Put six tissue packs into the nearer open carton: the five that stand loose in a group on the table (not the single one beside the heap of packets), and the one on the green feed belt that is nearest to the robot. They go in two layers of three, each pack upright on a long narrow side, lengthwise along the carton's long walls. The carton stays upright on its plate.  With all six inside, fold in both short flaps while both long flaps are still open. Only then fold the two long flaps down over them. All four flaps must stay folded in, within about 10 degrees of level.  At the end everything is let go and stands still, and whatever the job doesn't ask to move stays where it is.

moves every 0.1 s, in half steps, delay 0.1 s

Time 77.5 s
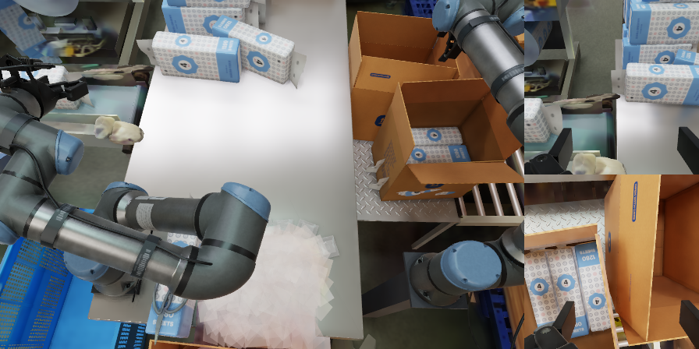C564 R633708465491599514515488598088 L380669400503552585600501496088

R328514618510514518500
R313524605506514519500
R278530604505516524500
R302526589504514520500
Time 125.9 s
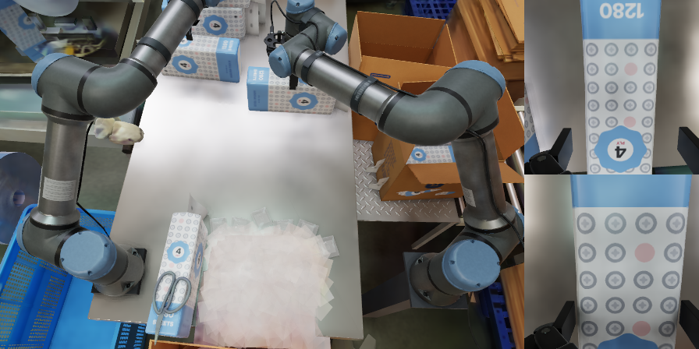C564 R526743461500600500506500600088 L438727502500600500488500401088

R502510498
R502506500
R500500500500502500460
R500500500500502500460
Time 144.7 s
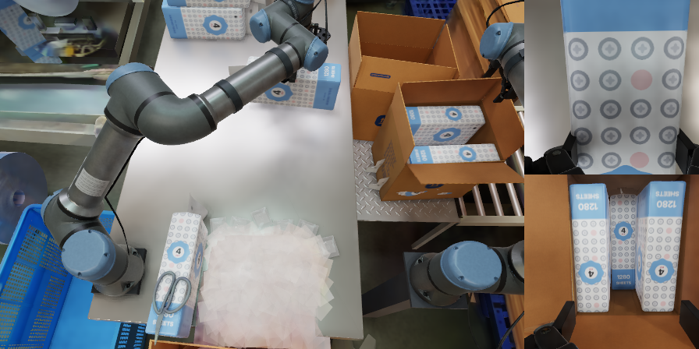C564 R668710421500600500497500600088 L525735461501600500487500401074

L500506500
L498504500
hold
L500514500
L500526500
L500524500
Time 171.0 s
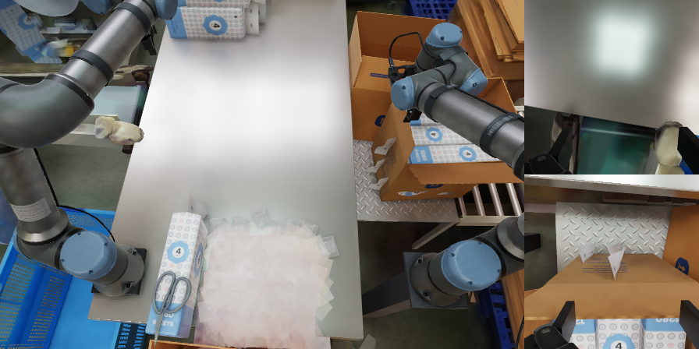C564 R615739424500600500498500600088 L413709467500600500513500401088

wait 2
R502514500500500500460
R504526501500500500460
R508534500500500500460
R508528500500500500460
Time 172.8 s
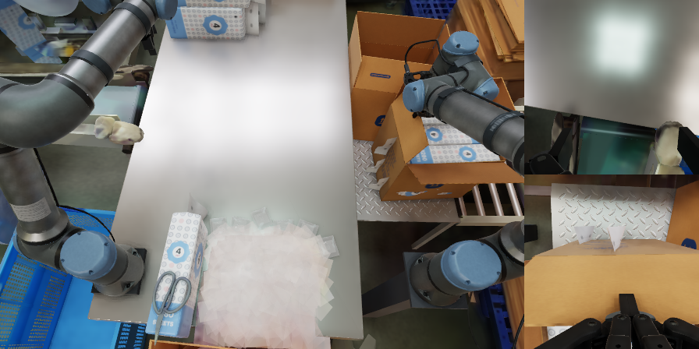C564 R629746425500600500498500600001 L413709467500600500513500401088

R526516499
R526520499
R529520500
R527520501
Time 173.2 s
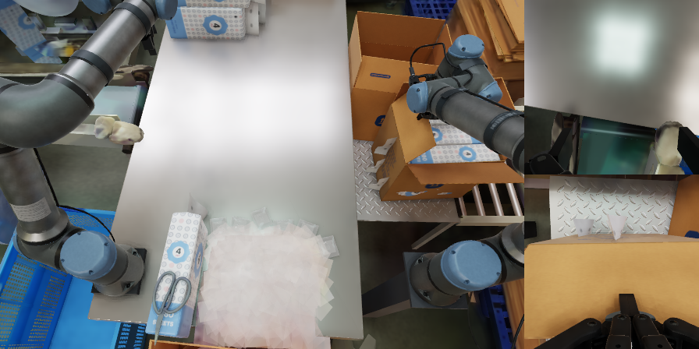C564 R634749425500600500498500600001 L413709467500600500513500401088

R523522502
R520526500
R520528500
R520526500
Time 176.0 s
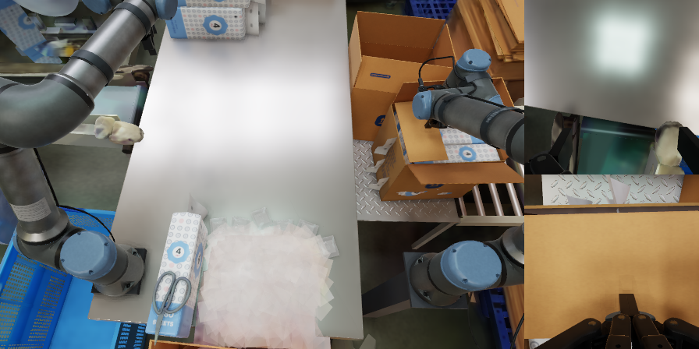C564 R645761425500600500498500600001 L413709467500600500513500401088

hold
R518490509
R567466527
R636434546
R702404549
R747384532
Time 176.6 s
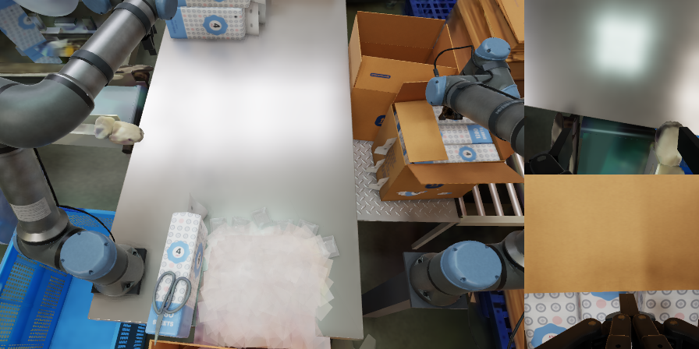C564 R660753431500600500498500600001 L413709467500600500513500401088

R766374502
R752380474
R707400456
R637434462
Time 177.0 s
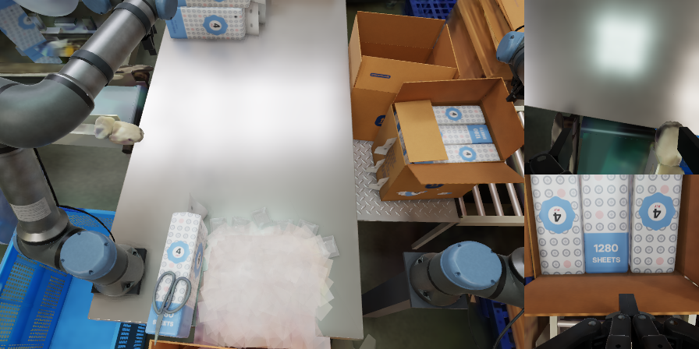C564 R706731431500600500498500600001 L413709467500600500513500401088

R561472480
R515496495
R500504500
hold
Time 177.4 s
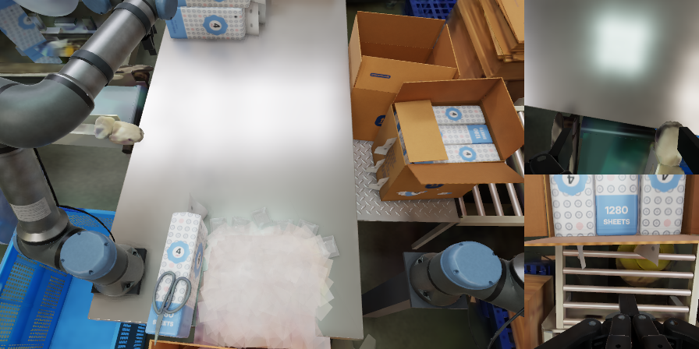C564 R718725427500600500498500600001 L413709467500600500513500401088

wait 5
R500512500
R500524500
R500534500
R500530500
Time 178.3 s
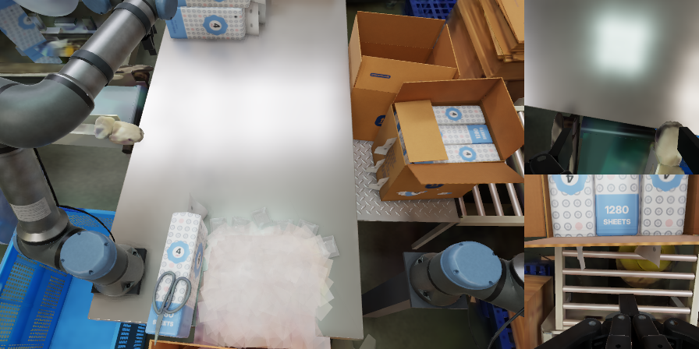C564 R718728427500600500498500600001 L413709467500600500513500401088

R500530500
R500530500
R500532500
R500528500
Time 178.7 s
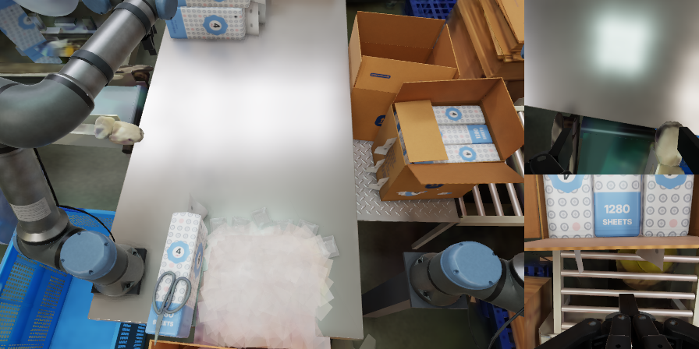C564 R718733427500600500498500600001 L413709467500600500513500401088

R500530498
R500530498
R498532500
R498528500
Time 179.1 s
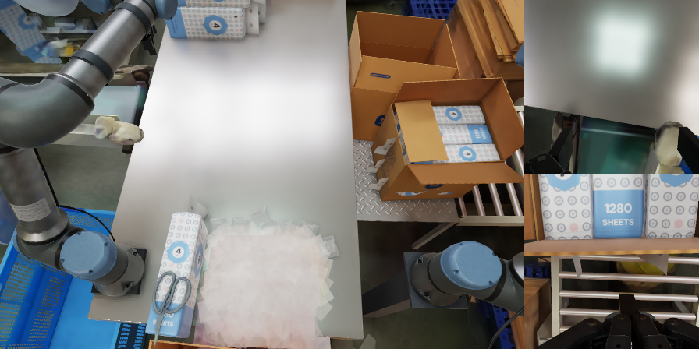C564 R718739427500600500498500600001 L413709467500600500513500401088

R488524500
R479518498
R471516500
R478508500
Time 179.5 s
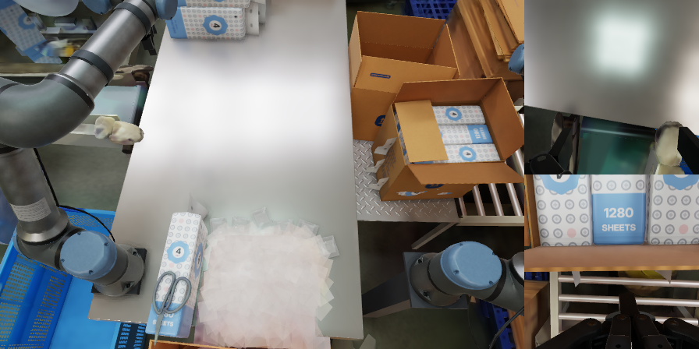C564 R716744427500600500498500600001 L413709467500600500513500401088

R476504501
R473502499
R467504498
R471502500
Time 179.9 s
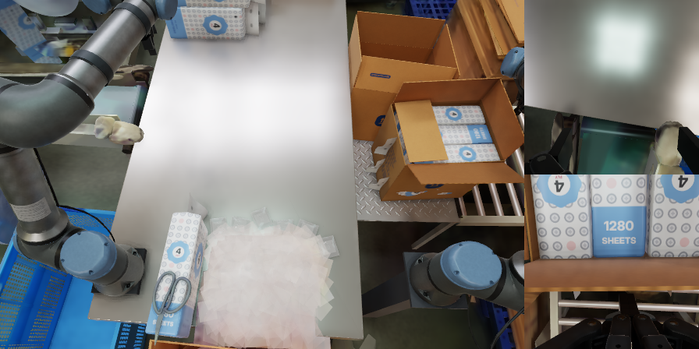C564 R711745427500600500498500600001 L413709467500600500513500401088

R473506499
R474510501
R471514500
R476510501
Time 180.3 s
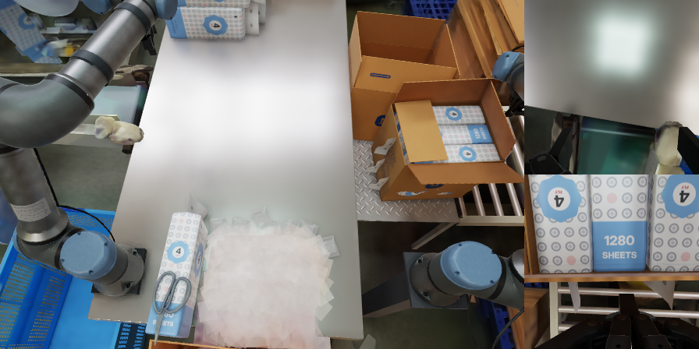C564 R706747426500600500498500600001 L413709467500600500513500401088

R477512498
R476514501
R473518499
R478514500
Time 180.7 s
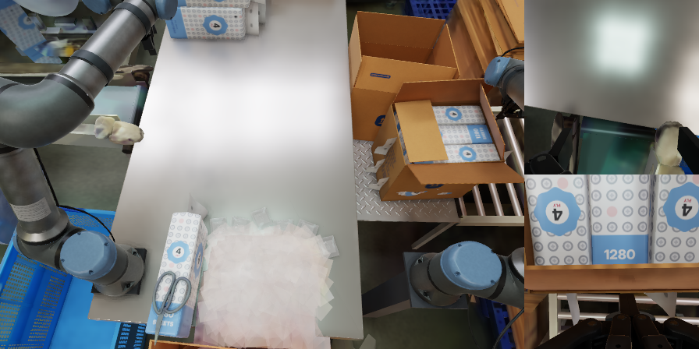C564 R701750426500600500498500600001 L413709467500600500513500401088

R480516500
R482520500
R480524500
R484524499
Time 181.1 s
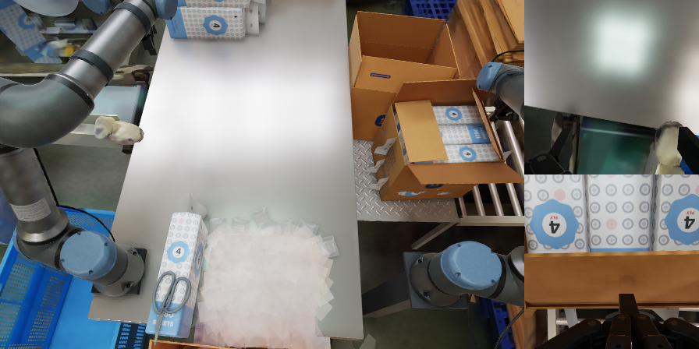C564 R697754426500600500498500600001 L413709467500600500513500401088

R484524501
R485526499
R484528499
R485526499
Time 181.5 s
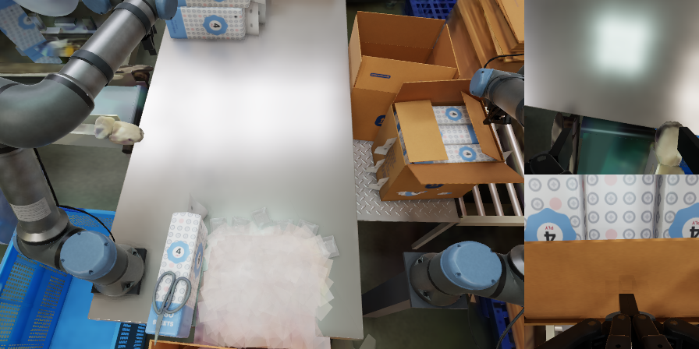C564 R694759426500600500498500600001 L413709467500600500513500401088

R488526500
R490528500
R490530500
R492528500
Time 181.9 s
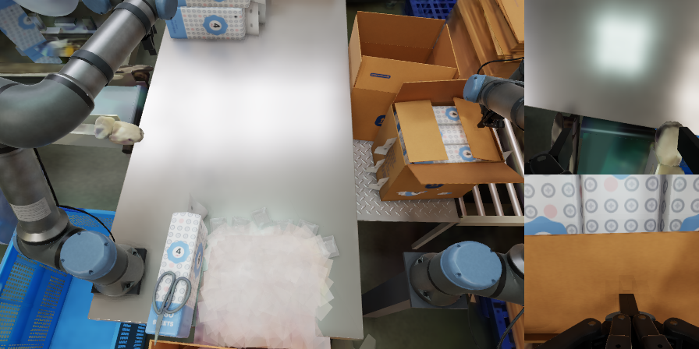C564 R692764426500600500498500600001 L413709467500600500513500401088

R494524499
R496520501
R496518501
R498518500
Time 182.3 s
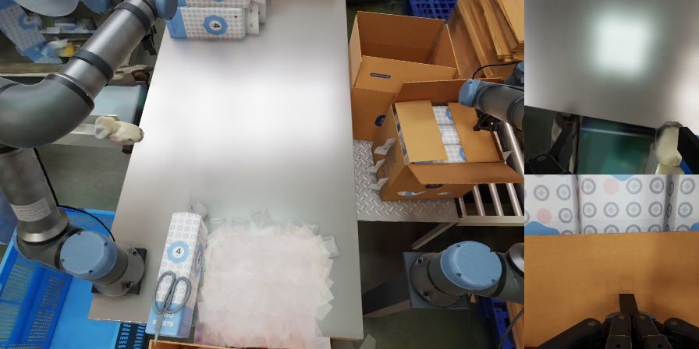C564 R691768426500600500498500600001 L413709467500600500513500401088

R500512498
R500504500
R500486500
R500474500
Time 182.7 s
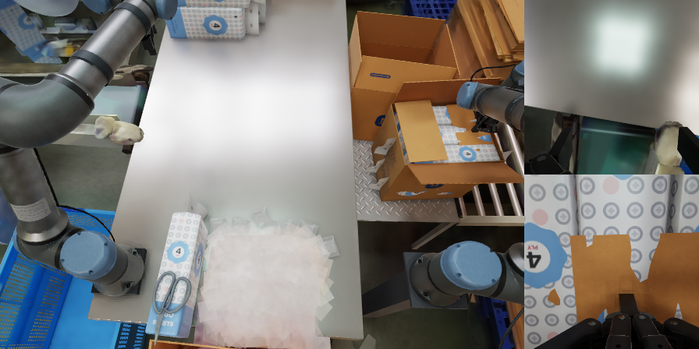C564 R691770426500600500498500600001 L413709467500600500513500401088

R500464502
R500464502
R500464502
R500464502
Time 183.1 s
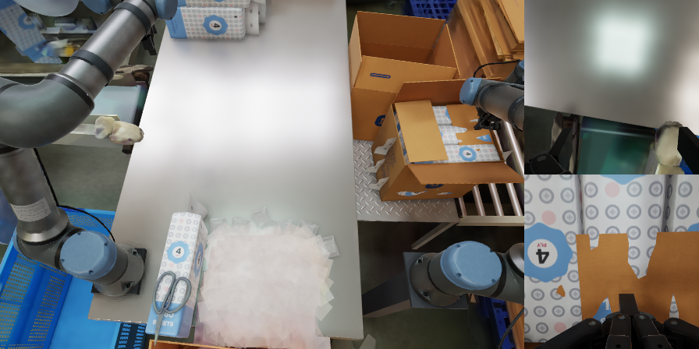C564 R691765426500600500498500600001 L413709467500600500513500401088

R501474504
R500486502
R500496502
R500496502
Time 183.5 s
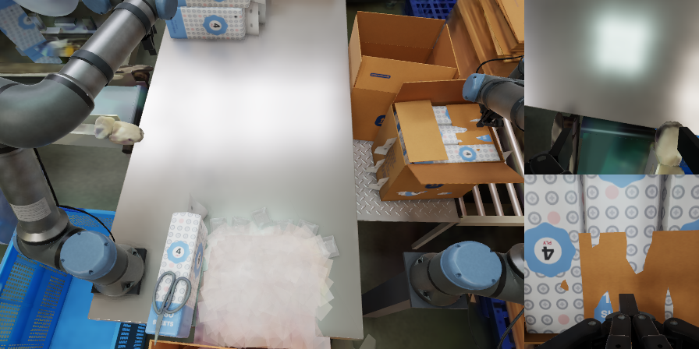C564 R691761426500600500498500600001 L413709467500600500513500401088

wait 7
R500490510
R498464541
R493428579
R485396609
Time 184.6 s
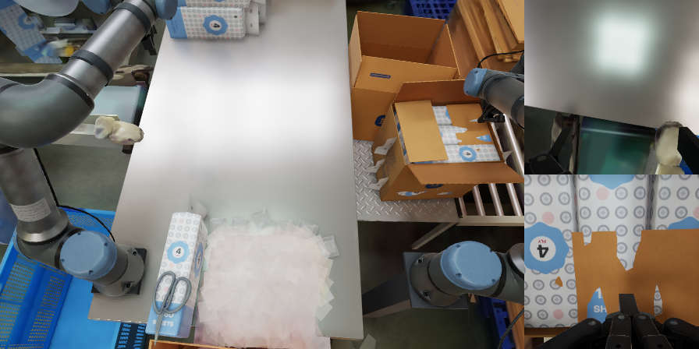C564 R691757431500600500498500600001 L413709467500600500513500401088

R479374617
R475364611
R473368591
R475392568
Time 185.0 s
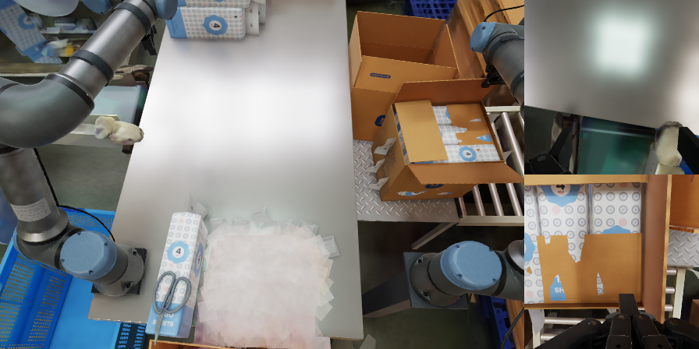C564 R687733451500600500498500600001 L413709467500600500513500401088

R482430540
R491472518
R496498503
R498504500
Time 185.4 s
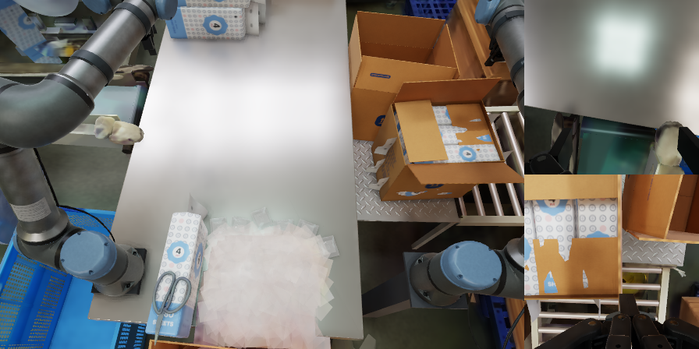C564 R684721458500600500498500600001 L413709467500600500513500401088

R500504500
R500504500
R500504500
hold
R506548517
R517634544
R522668551
R514610530
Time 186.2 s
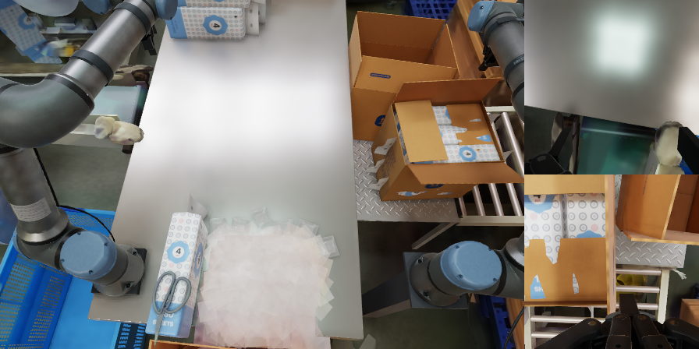C564 R686734463500600500498500600001 L413709467500600500513500401088

R505534507
hold
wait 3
R500500488
R501500475
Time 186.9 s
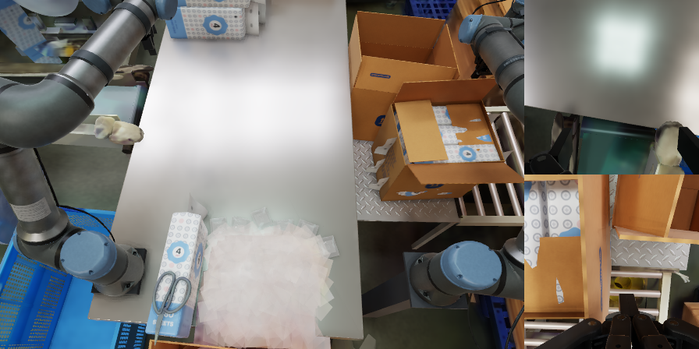C564 R687744465500600500498500600001 L413709467500600500513500401088

R502500467
R501498473
R501502475
R501504473
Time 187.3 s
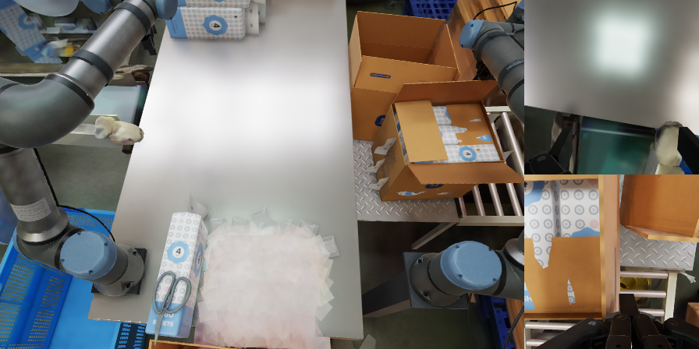C564 R687744460500600500498500600001 L413709467500600500513500401088

R502508469
R499504476
R502508477
R502510477
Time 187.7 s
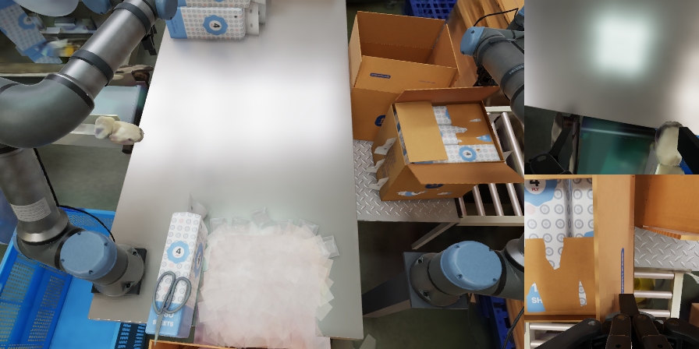C564 R687746455500600500498500600001 L413709467500600500513500401088

R501516473
R500512478
R500514480
R502516479
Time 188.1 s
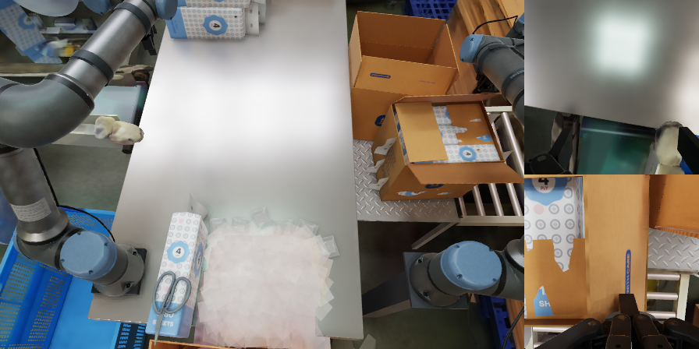C564 R687749451500600500498500600001 L413709467500600500513500401088

R502520477
R500514482
R501516484
R501518484
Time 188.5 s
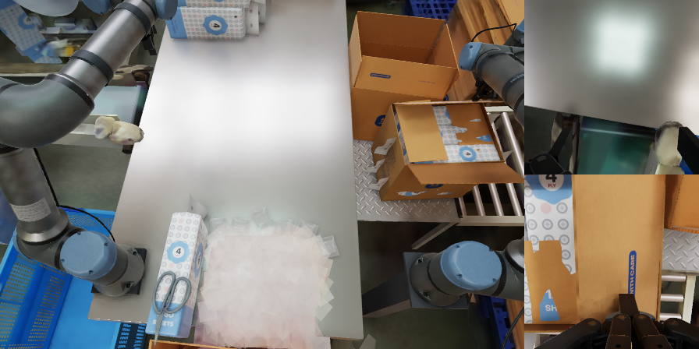C564 R687752447500600500498500600001 L413709467500600500513500401088

R502524479
R501518484
R501520485
R500522488
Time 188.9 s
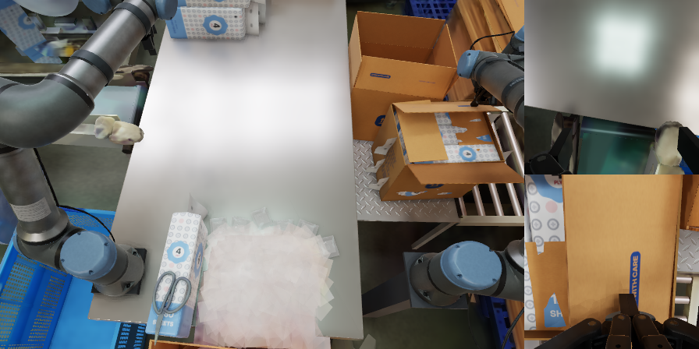C564 R687756444500600500498500600001 L413709467500600500513500401088

R501528485
R502524487
R502526489
R500528490
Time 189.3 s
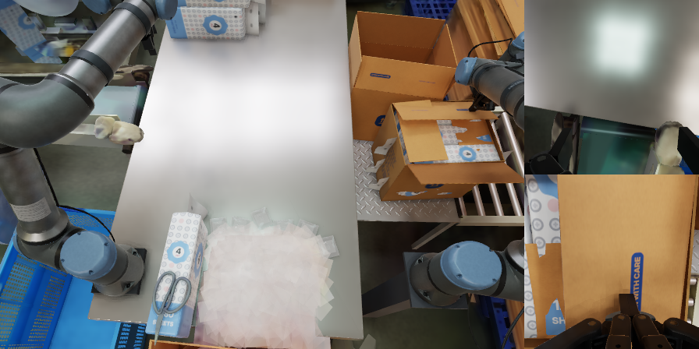C564 R688761442500600500498500600001 L413709467500600500513500401088

R500532490
R500526492
R501522496
R501518496
